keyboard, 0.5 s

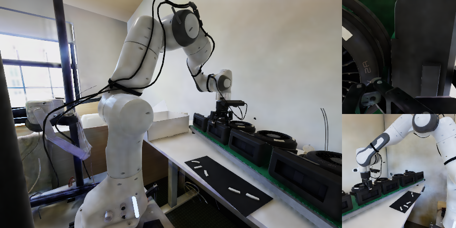R 318 249 843, -1 100 -2, -97 -1 -26, 86. Camera 381, 0 20 98, 100 -1 0

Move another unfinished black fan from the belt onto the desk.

> r22 s1
